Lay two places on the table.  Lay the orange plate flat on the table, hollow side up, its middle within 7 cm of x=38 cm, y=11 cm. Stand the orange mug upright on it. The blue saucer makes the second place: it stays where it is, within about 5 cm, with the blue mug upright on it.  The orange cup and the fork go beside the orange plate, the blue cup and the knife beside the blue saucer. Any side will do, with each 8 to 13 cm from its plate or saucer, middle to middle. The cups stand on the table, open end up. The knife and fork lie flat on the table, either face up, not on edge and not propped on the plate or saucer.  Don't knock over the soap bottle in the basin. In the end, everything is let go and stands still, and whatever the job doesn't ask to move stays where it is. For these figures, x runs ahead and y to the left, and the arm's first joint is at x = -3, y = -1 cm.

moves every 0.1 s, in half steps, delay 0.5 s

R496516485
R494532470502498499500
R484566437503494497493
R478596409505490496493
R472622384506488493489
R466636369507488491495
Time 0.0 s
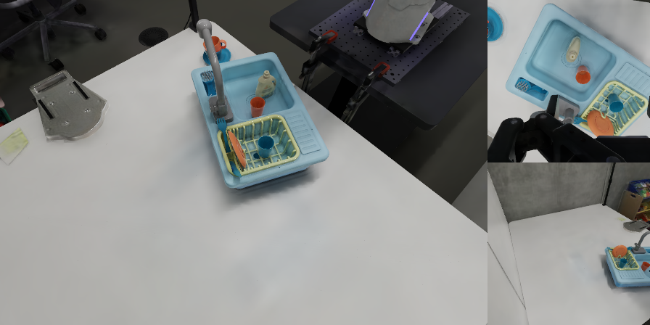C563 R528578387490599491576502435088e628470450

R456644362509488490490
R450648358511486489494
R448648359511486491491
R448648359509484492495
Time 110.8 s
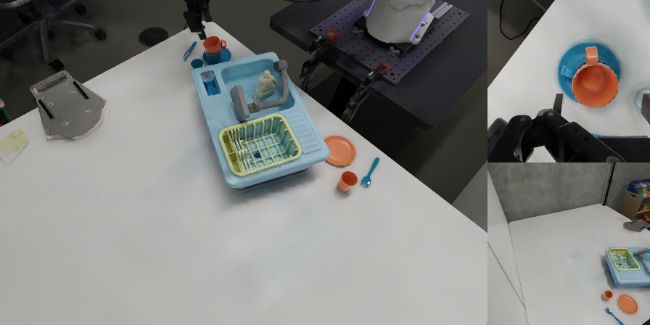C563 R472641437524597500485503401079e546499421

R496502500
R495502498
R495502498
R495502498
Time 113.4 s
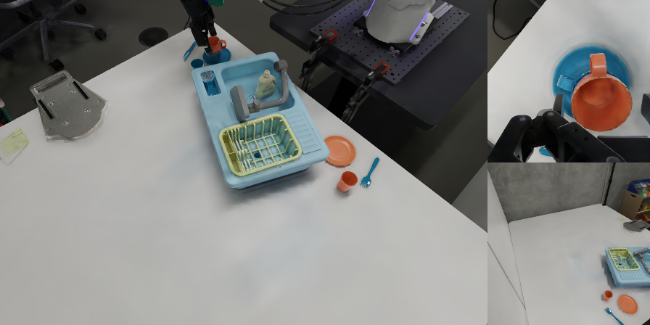C563 R475654436524597498487501401079e541505421

R500496500500500500472
R500496500500500500480
R500496500500500500481
R500496500500500500481
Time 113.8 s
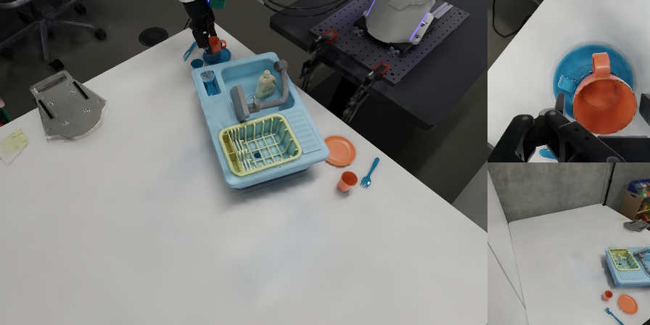C563 R475655437523597499487502401062e541506421

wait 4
R508480499498500496490
R514462498499498494490
R517448499499498492490
R523438503500496489490
R520442507501498493490
R515448509504498494490
R510460509505498496490
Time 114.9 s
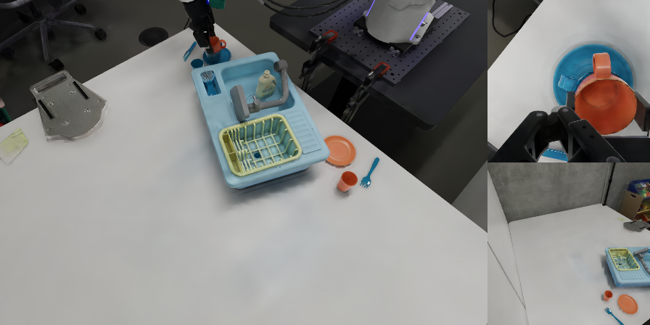C563 R475654436523597498487501401058e542504422

R508468509506498498490
R508476508
R506480508506500498490
R508486509
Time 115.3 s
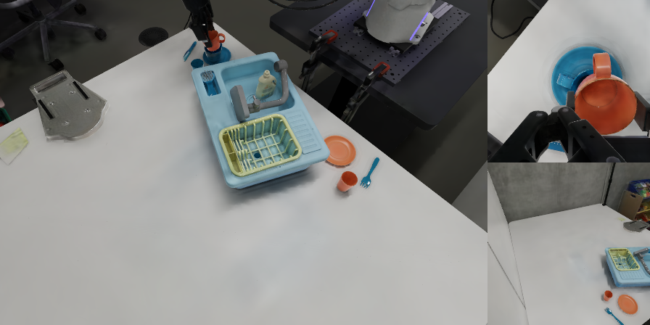C563 R475647436523597496487499401058e544501422

R511490511506500498490
R513492510505500496490
R513492510505500496490
R511494511505500496490
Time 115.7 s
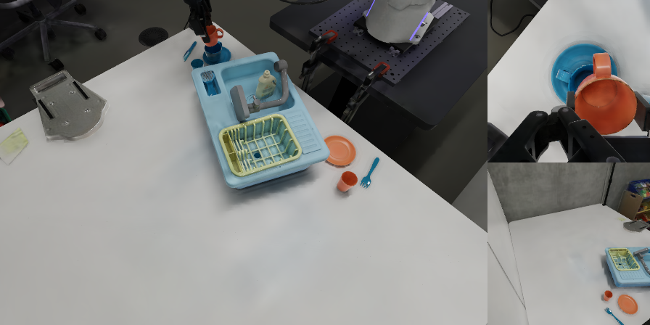C563 R473643435521598496487499401058e545499422

R511494511505500496490
R510494509505500496490
R509494505
R507494501
R504496498
hold
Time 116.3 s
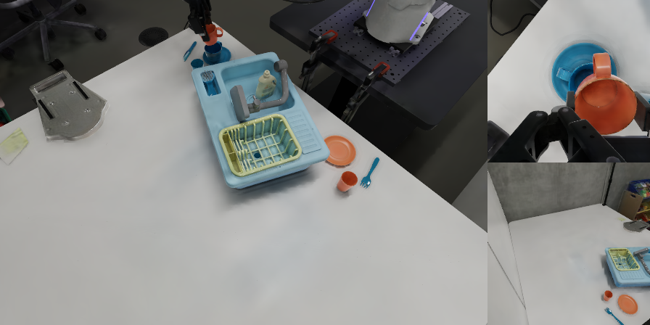C563 R474643436521598496487499401058e546498422

hold
hold
hold
R506484493
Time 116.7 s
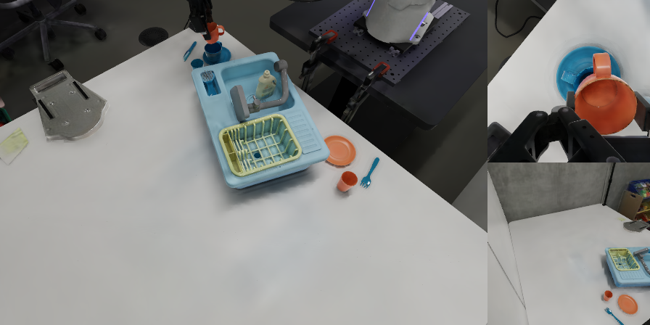C563 R475642436523597498487501401058e546498422

R515464485501498502490
R538432462
R559406440501496506490
R587396413499496507490
